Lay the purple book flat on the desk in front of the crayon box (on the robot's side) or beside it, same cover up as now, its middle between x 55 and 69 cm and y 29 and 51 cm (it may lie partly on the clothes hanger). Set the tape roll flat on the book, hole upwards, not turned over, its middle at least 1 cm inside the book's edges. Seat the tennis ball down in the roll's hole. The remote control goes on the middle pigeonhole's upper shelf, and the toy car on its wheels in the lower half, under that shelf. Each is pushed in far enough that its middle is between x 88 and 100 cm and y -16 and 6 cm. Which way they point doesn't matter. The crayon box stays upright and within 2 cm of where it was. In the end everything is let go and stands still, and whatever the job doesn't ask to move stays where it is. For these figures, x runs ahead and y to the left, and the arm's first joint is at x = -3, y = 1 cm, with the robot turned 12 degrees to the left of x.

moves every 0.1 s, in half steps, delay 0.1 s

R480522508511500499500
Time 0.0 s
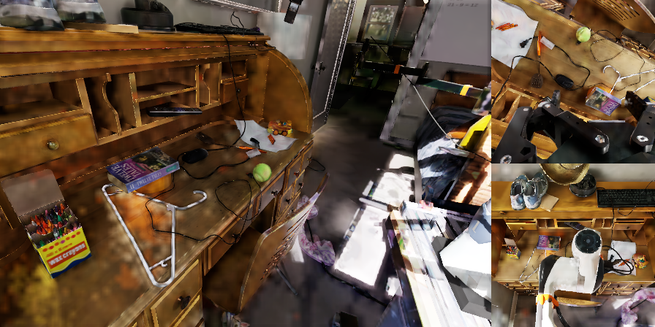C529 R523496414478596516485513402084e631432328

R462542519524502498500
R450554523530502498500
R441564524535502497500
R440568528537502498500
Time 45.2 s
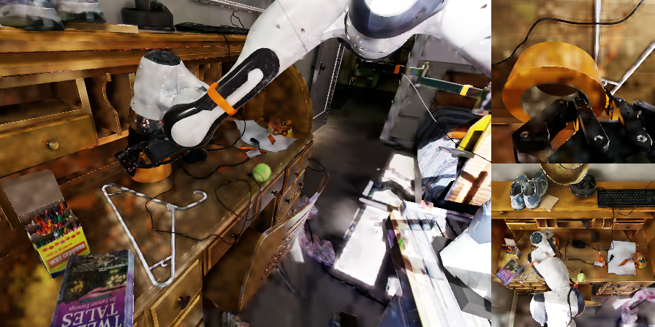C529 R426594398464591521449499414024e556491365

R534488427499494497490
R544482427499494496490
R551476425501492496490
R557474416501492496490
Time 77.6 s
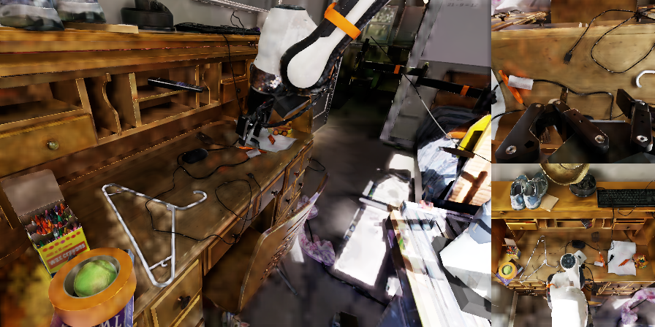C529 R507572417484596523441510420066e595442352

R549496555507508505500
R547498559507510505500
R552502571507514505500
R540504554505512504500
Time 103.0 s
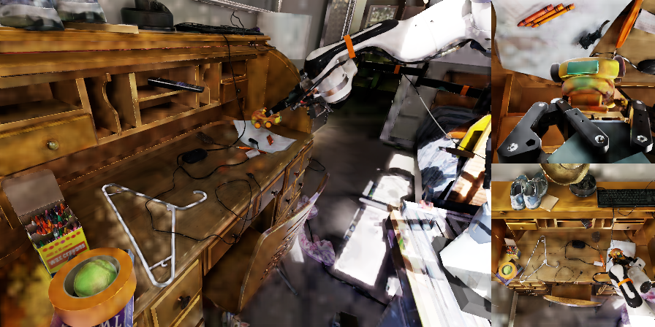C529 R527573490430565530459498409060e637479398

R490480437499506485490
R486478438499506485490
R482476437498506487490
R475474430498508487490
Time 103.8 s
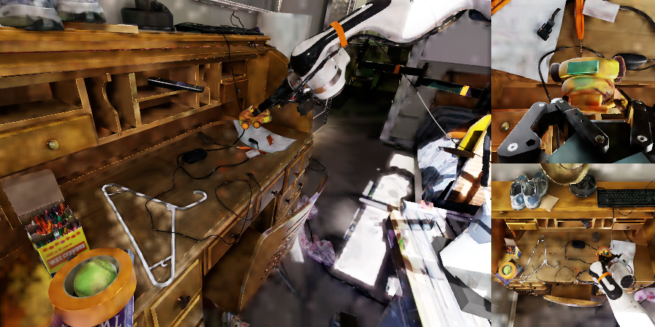C529 R513567471434569531456497410060e626466392

R479478450501506490490
R475476451501506492490
R471474450501506492490
R462472445503508492490
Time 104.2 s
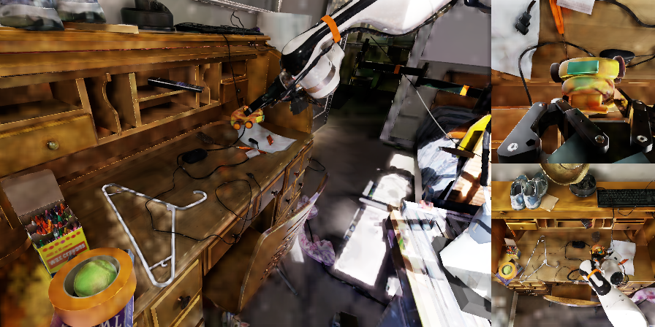C529 R507565463436570531455498411060e619462388

R473476457502508494490
R470474453502508494490
R466474452502508494490
R459472448504508495490
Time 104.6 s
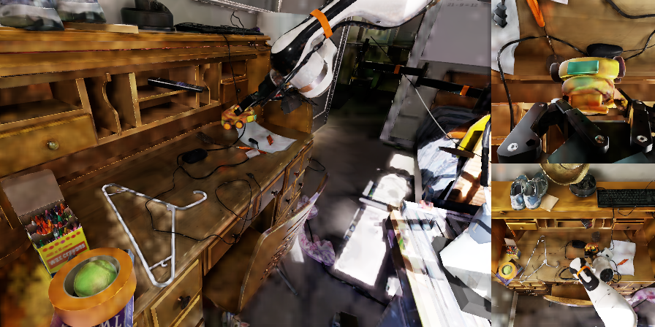C529 R498563455437571532453498412060e611458384

R469474460504506495490
R466472457503506497490
R464470458503506497490
R457470453503508499490
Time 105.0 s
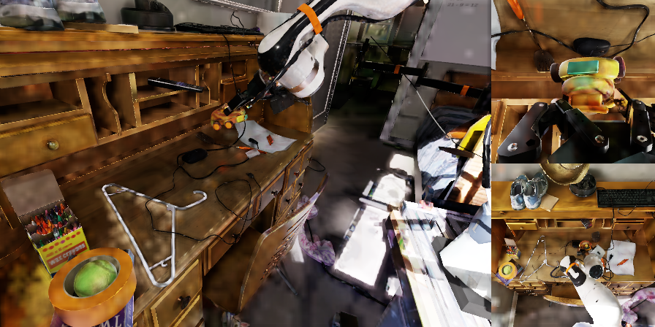C529 R489560447438571533451498413060e602455378

R466472463503506499490
R457470466504508501490
R448470472505508504490
R436470470505508504490
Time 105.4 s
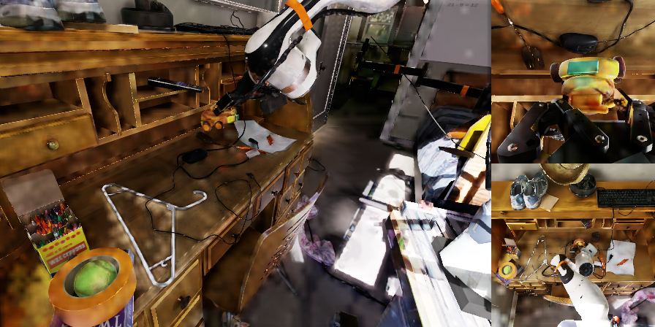C529 R482559439438571535450499414060e595453372

R421472471506510508490
R417474478507510511490
R420476485508510513490
R439486498505508510490
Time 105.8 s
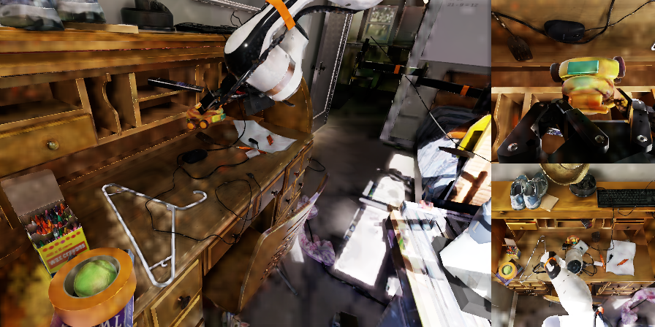C529 R471555432437567539447500415060e586454367

R447496511505508510490
R454500518505508510490
R455502520505508510490
R458502517505506510490
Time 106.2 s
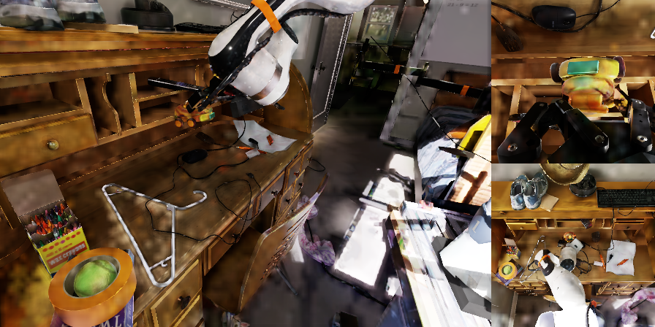C529 R464554430436564542445499417060e581457366

R462500517504506508490
R466498514504504508490e470522496
R468496514504504508490
R469494510504504508490
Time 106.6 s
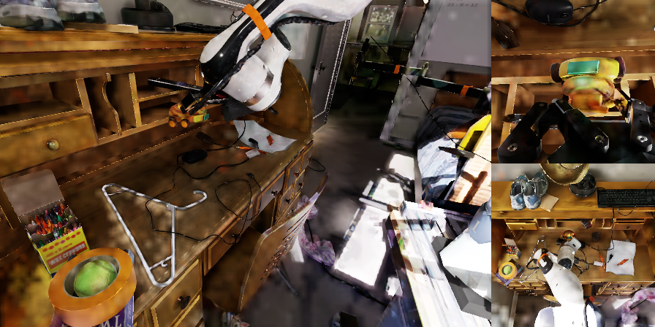C529 R460555431435562544443499418060e578460366

R470494509504504506490
R473494510504502506490
R479494512504502506490
R487496514
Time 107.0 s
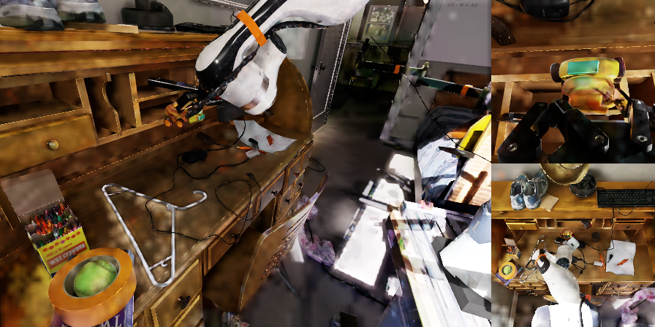C529 R457555430434560546442498419060e575461365

R489496513
R489496513
R490494511
R492496510
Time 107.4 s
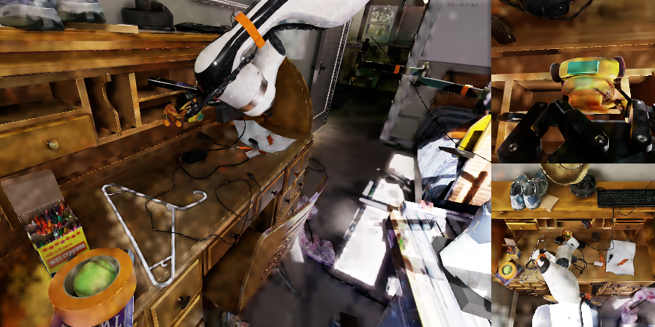C529 R456555431434558547441498419060e574462365

R495498507
R497500503
hold
hold
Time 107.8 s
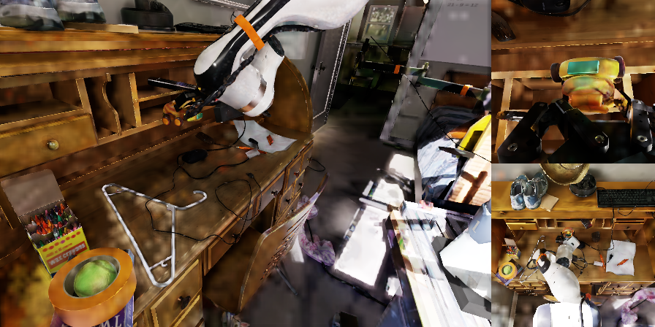C529 R455555432433558547441498419060e574463366

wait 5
R485504507502498505490
R469506517507498511490
R455514525508498513490
R449520531508500513490
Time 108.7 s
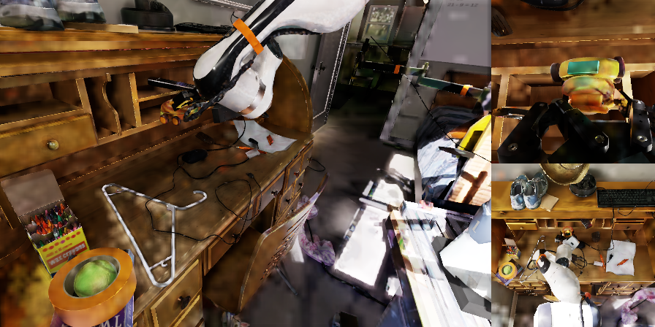C529 R453554433431555548442499418060e573465367

R448522535505500510490
R445518536502500507490
R447512532
R448510529
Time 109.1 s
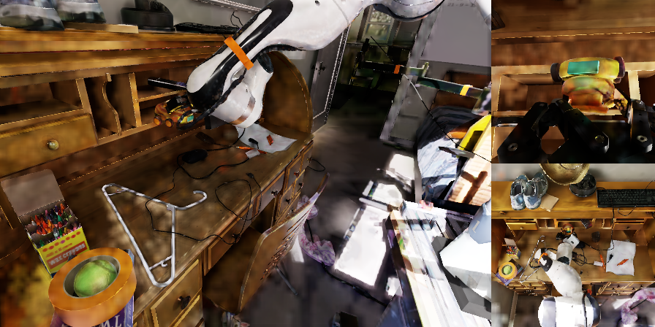C529 R447558437429550550442498419060e569473371

R450514527
R453516526e467538486
R454514529e465538484
R455510527
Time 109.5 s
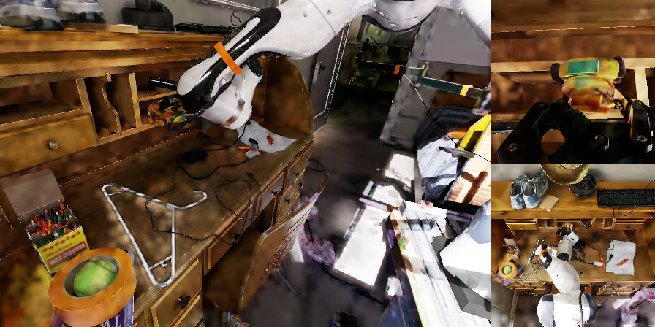C529 R441559441429549550442499418060e565479370

R454508524
R458508524
R467508522
R472508520
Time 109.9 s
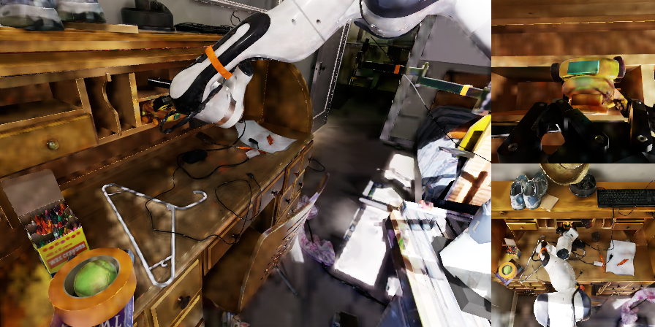C529 R435559443428549550443500418060e561483368

R474508519
R477508517
R478508516
R483510513
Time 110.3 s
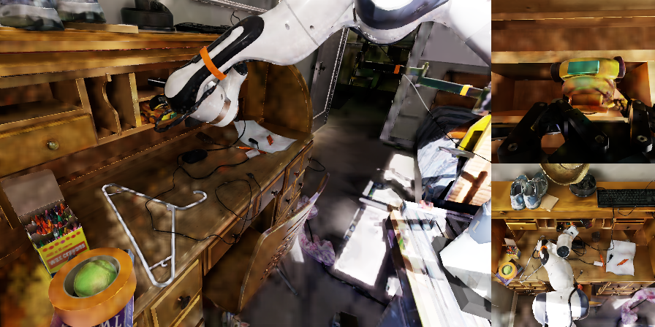C529 R432559445428549550443500418060e559486367

R483510511
R485510512
R488510511494502500490
R491510507494502500490
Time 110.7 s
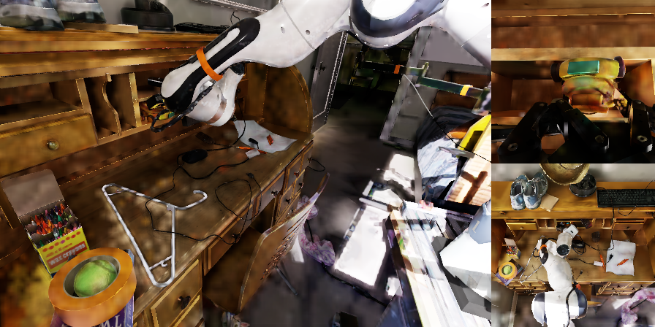C529 R430559447428548550443500418060e557488366

R495510507
R496510505
R499510504494500498514
R501510504494500498514
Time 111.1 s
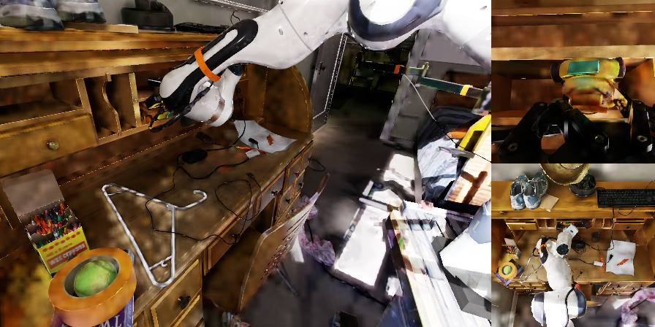C529 R429559447428548550442500418060e557489366

R501508504496500499514
R501508503496500499509
R502508501
R502504501
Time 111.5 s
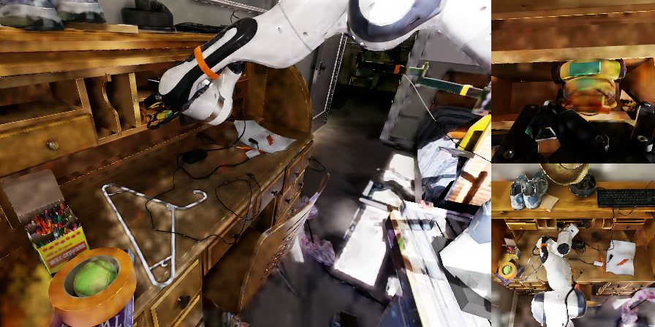C529 R429560447429549550442498419074e557489366

hold
hold
hold
hold
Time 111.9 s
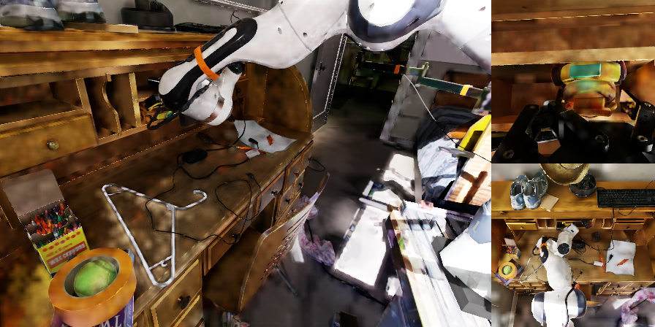C529 R429560447429550549442498418074e557489366

hold
hold
hold
hold
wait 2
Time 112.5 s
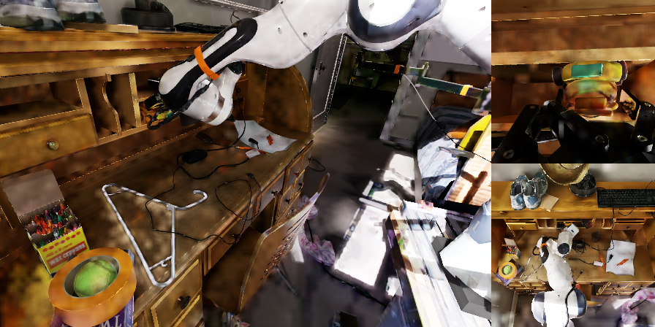C529 R429560448429550549442498418074e557489366

hold
hold
hold
R519494488
R538490475
